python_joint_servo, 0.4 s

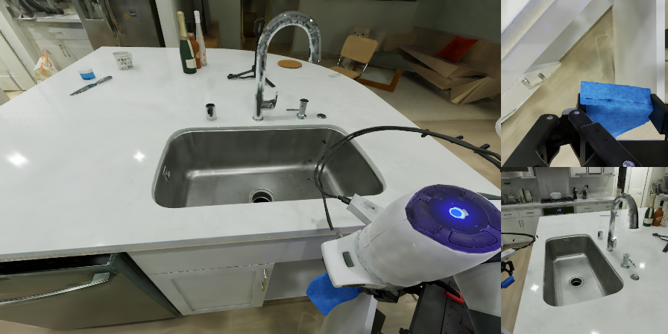R joints 7 -2 18 -150 -19 143 -55, 391 148 784, 4 -19 -98, -100 -8 -3, 62. Camera 445 428 1277, 49 -53 -69, -71 -70 3
arm.servo_j([0.120, -0.042, 0.307, -2.614, -0.331, 2.501, -0.962])
arm.gripper.move(0.062)

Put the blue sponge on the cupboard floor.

arm.servo_j([0.123, 0.196, 0.275, -2.570, -0.681, 2.649, -0.803])
arm.gripper.move(0.022)
